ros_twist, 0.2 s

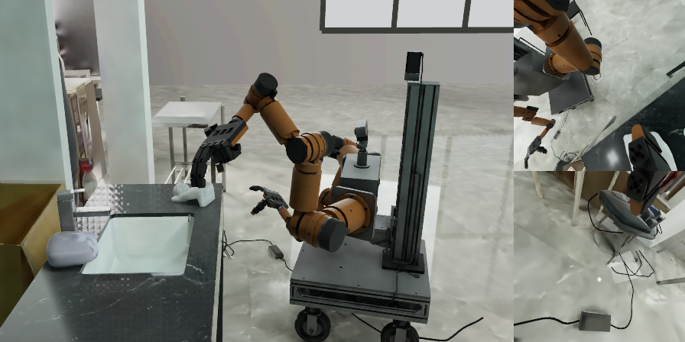R 661 -517 -498, 72 15 -68, -15 99 5, 150, tips -94 -46 167, -184 -207 115, -161 -231 111, -37 -91 42, -19 -109 35. L 494 614 143, -13 -17 -98, -35 93 -12, 151, tips -95 46 167, -183 208 115, -160 232 110, -37 91 42, -19 109 35. Base. Camera -52 2234 774, 23 -91 -34, -97 -25 0

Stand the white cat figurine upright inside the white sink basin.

right_twist: {linear: {x: 0.000, y: 0.000, z: 0.000}, angular: {x: 0.00, y: 0.00, z: 0.00}}
right_gripper: {position: 0.150}
right_thumb: {thumb_x: 0.000, thumb_y: 0.000, thumb_z: 0.000}
right_index: {index_x: 0.000, index_y: 0.000, index_z: 0.000}
right_middle: {middle_x: 0.000, middle_y: 0.000, middle_z: 0.000}
right_ring: {ring_x: 0.000, ring_y: 0.000, ring_z: 0.000}
right_little: {little_x: 0.000, little_y: 0.000, little_z: 0.000}
left_twist: {linear: {x: 0.000, y: 0.000, z: 0.000}, angular: {x: 0.00, y: 0.00, z: 0.00}}
left_gripper: {position: 0.151}
left_thumb: {thumb_x: 0.000, thumb_y: 0.000, thumb_z: 0.000}
left_index: {index_x: 0.000, index_y: 0.000, index_z: 0.000}
left_middle: {middle_x: 0.000, middle_y: 0.000, middle_z: 0.000}
left_ring: {ring_x: 0.000, ring_y: 0.000, ring_z: 0.000}
left_little: {little_x: 0.000, little_y: 0.000, little_z: 0.000}
cmd_vel: {linear: {x: 0.049, y: -0.013}, angular: {z: -0.08}}
